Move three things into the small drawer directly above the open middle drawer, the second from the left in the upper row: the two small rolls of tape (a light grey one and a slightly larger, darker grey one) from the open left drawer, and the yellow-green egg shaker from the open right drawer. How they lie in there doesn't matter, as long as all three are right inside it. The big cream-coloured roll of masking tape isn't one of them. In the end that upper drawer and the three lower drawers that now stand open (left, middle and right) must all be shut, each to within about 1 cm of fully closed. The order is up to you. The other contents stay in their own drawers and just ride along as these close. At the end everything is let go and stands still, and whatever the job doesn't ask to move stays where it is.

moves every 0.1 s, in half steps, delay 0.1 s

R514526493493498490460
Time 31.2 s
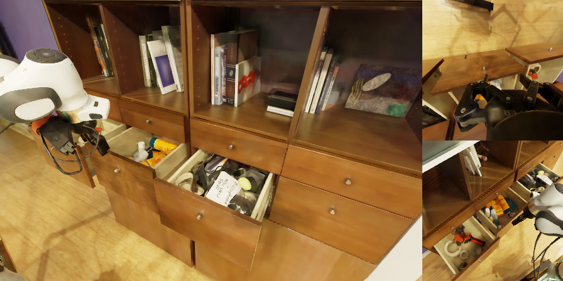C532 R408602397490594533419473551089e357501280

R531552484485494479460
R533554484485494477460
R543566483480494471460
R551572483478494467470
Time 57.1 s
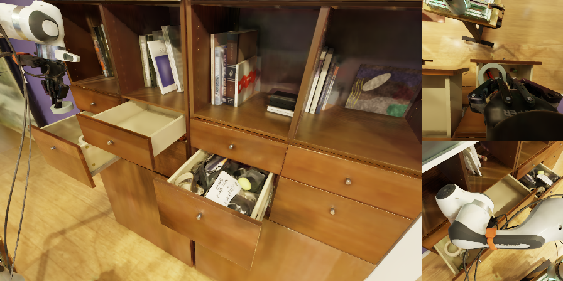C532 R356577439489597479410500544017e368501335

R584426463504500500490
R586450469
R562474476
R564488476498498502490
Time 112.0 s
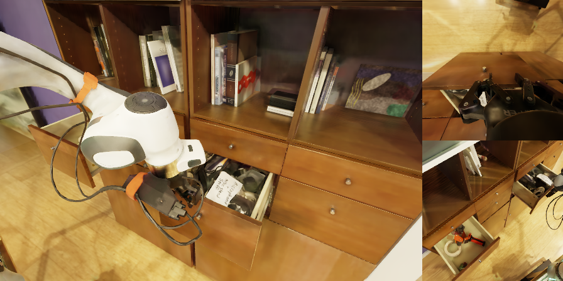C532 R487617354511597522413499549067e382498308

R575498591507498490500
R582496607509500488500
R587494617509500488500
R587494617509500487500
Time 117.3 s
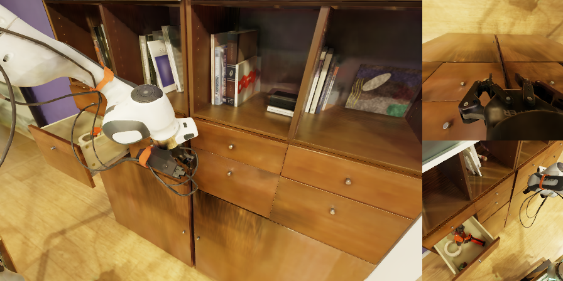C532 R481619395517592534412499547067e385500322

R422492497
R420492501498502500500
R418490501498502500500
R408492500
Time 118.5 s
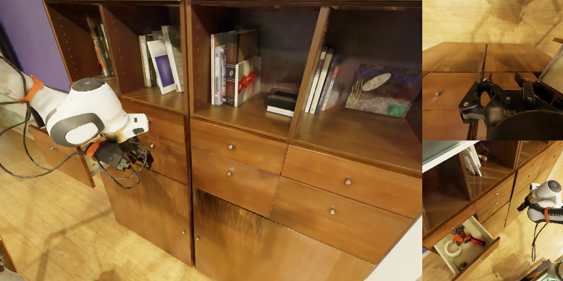C532 R443619396515595529412499547067e370496304

R432494494
R426494492496502502500
R424492491494504504500
R414492491492504504500
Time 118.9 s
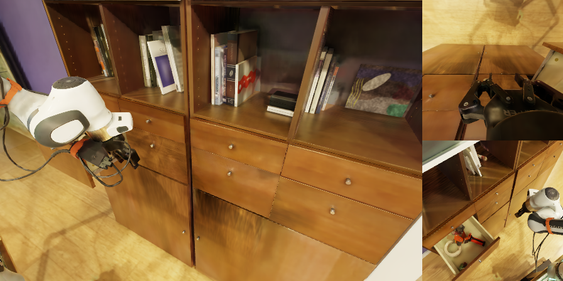C532 R432619397515595528412500547067e365496300

R430492492494504504500
R428492492494504504500
R424492491494504504500
R412492493492502504500
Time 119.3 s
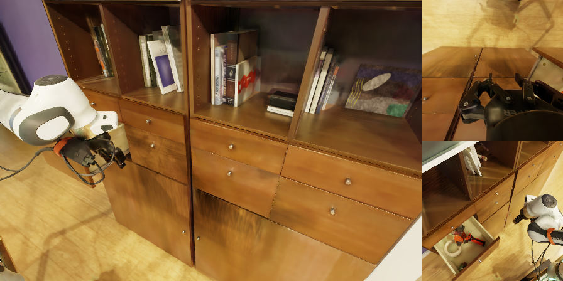C532 R420619397514596526412500547067e360497295

R424492495494502504500
R420490497494502504500
R416490499494502506500
R406492502494504506500
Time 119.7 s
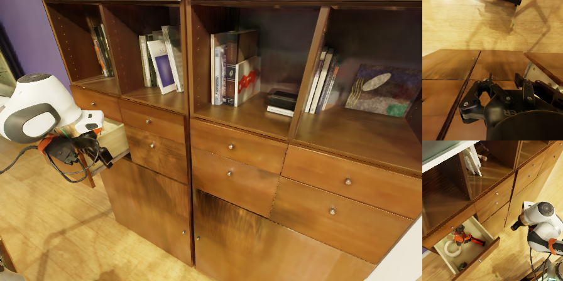C532 R408619397514596523412501547067e355498291

R420492503496504506500
R415492507496504506500
R411492511494504508500
R401492516494504508500
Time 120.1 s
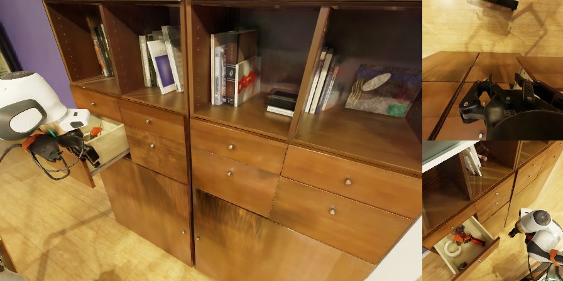C532 R396619398514597521412502547067e353499287

R415492515494502508500
R414490523496502508500
R412488531496504508500
R404488538498504508500
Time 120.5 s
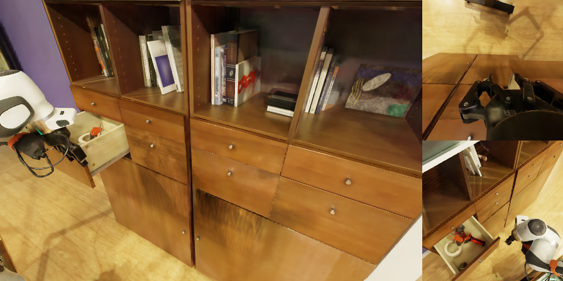C532 R385619399513597520412503547067e352500286

R416490535498504508500
R413492541496502508500
R411496547494504508500
R402496556493504510500
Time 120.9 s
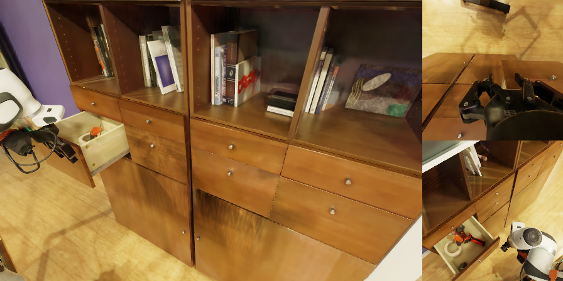C532 R374618403514597521412503547067e351500287

R415498551493504510500
R413500553493502510500
R411500555493502510500
R402500560493502510500
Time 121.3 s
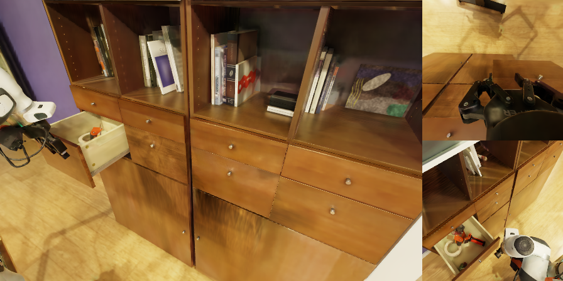C532 R363617409514597521412502547067e351499292

R417500553494502508500
R420500559494504508500
R426500568494504506500
R442500561494504506500
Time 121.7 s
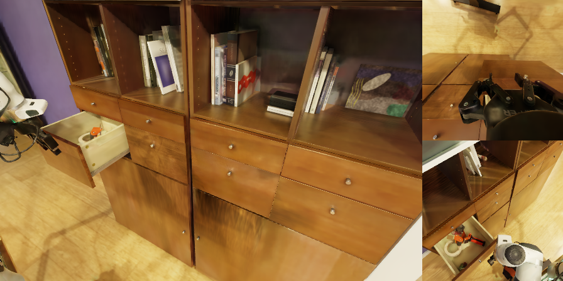C532 R352617416512597521412501547067e352498299

R462502562494504504500
R482502563496504502500
R506502574500504500500
R519500585502502500500
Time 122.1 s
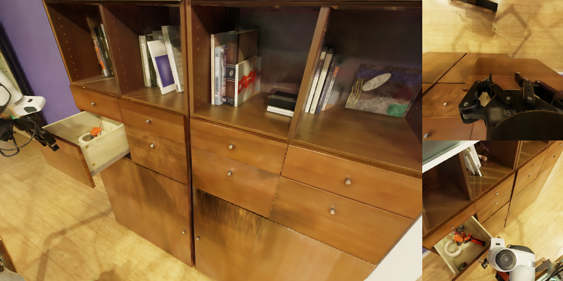C532 R349617422514597522412502547067e353497306

R528502598506502502500
R532504608508502502500
R531502610508502502500
R541498625512500503500
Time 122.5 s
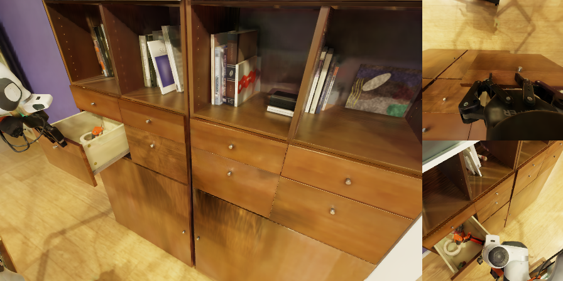C532 R353618429517596523412505548067e355497313

R546496635514500503500
R546494635514500505500
R548494639516500505500
R550494641516500505500
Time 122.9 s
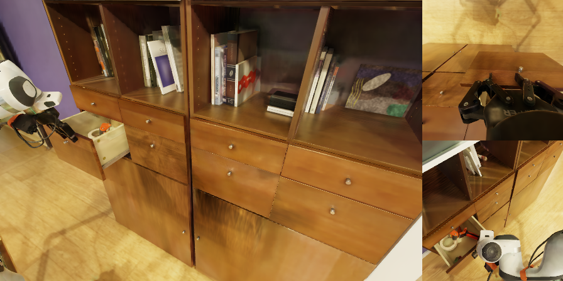C532 R359619441521594527412506548067e362498324

R546494637516500505500
R548494641516500505500
R552494643516500505500
R550494639516500505500
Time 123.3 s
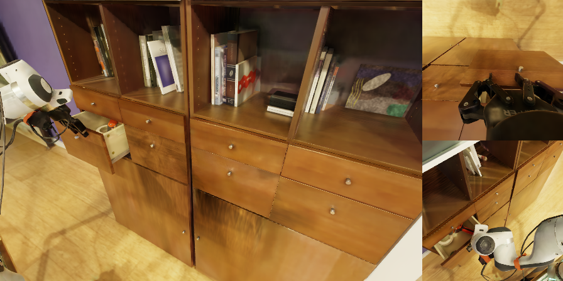C532 R365619452523592531412506548067e368500332

R548496639516500505500
R546496635516500503500
R541496623514500503500
R533496612514500503500
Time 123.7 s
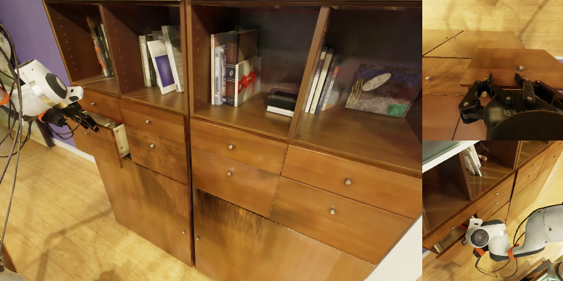C532 R370619462524591535412505548067e373503339

R530496602512500505500
R526496598512500503500
R526496594512500503500
R528496594512500503500
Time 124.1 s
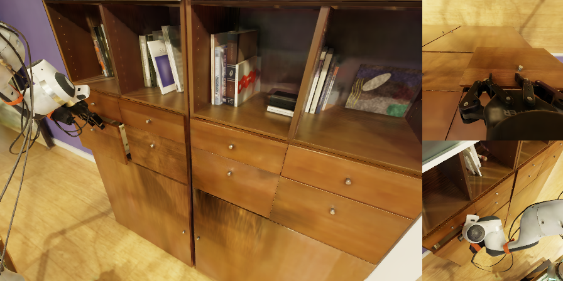C532 R374619469524590537412504548067e377506344

R528496594512500503500
R530496594512500501500
R525496586512500503500
R523496584512500503500
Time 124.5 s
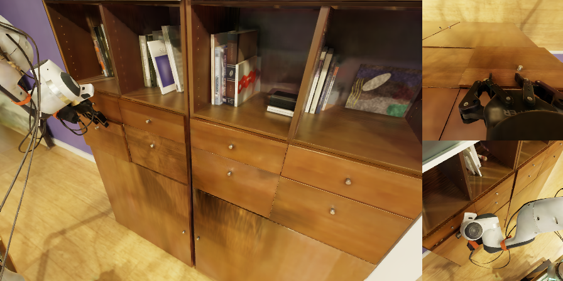C532 R376619474525589539412503548067e378507347

R521496579510500503500
R521496577510500501500
R522494573510500501500
R524494576510500501500
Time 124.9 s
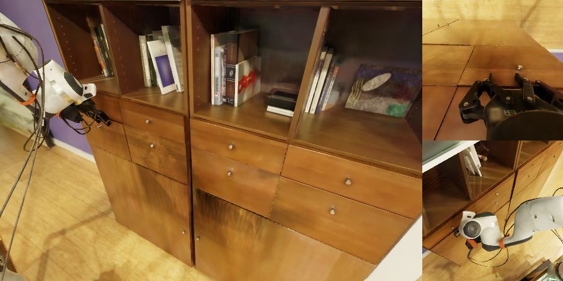C532 R377619477525588540412503548067e379509349

R525494578510500501500
R527494580510500501500
R529494582510500501500
R529494582510500501500
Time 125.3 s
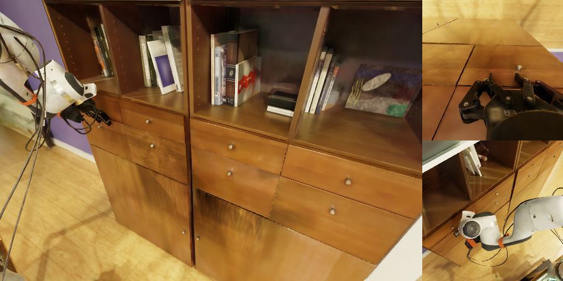C532 R377619477525588540412503548067e379509349

R529494582510500501500
R529494582510500501500
R529494582510500501500
R531494582510500501500
R531492580510500501500
R531492580510500501500
R531492580510500501500
R519488553508500502522
R504482528506500504522
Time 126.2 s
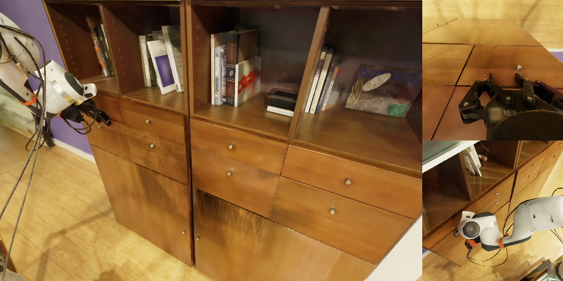C532 R377619478525588540412503548069e379509349

R503482520504500504519
R495480490500502504509
R482482459496502506500
R477484445494500506500
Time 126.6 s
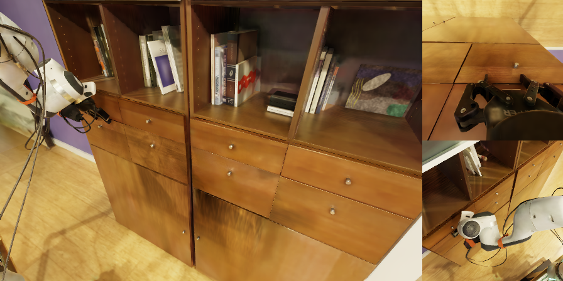C532 R375617478523588542412500548089e378508348

R474486430492500504500
R478486429492500504500
R484490433492500504500
R489492441492500504500
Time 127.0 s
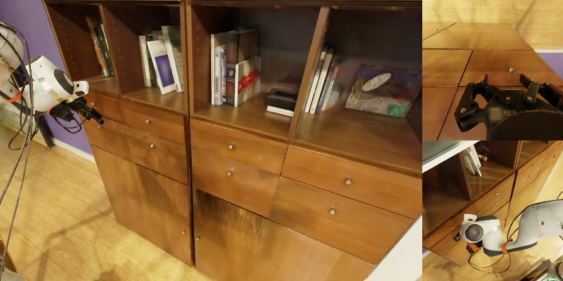C532 R370614470522589540412500548089e374505342

R495494452494500504500
R496494462494500502500
R498496470
R500496474
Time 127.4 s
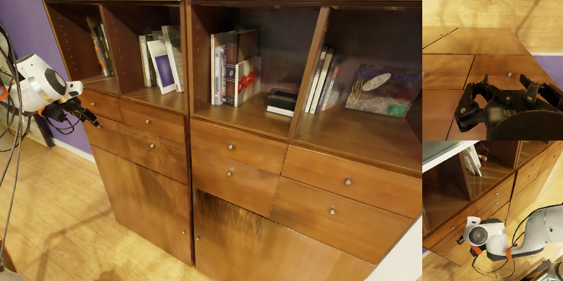C532 R368614465521590538412501548089e372502338

R499498476496502504500
R499496478496502504500
R499496480496500504500
R501496486
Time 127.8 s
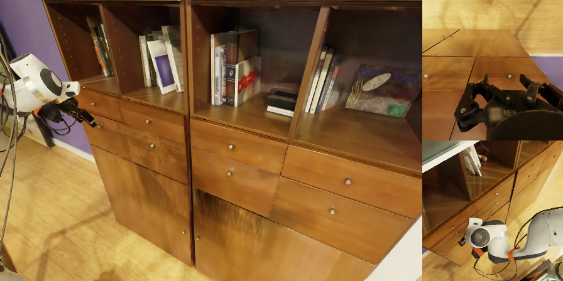C532 R366613461521591537412501548089e370501335

R505498490
R506498494
R506500496
R506500498
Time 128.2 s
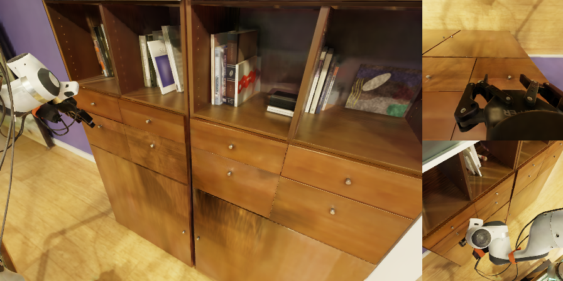C532 R366613460521591537412501548089e369501334

R504500498
R504500500
hold
hold
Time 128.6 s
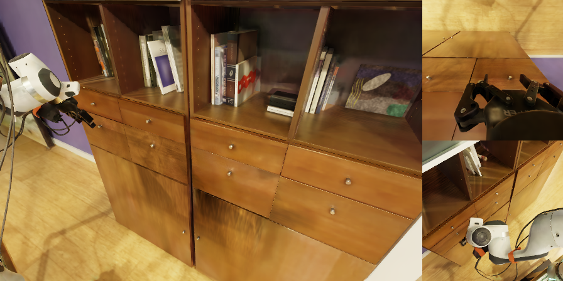C532 R367613460520591536412500548089e370501334

hold
hold
hold
hold
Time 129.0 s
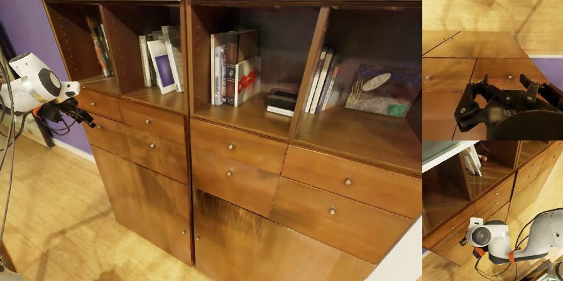C532 R367613460520591536412500548089e370501334

hold
hold
hold
hold
